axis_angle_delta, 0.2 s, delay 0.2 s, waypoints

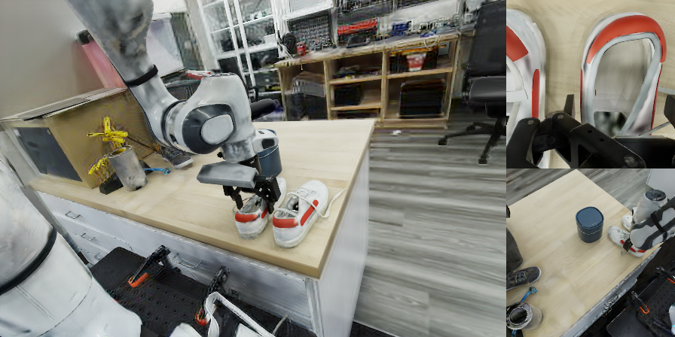R 396 -93 31, 0 0 -100, -5 100 0, 87. Camera -21 -418 431, 72 52 -47, 48 -85 -21

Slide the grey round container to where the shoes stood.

position: 0.5 0.1 6.3; rotation: -0.07 1.00 -0.01 0.4; gripper: 8.8
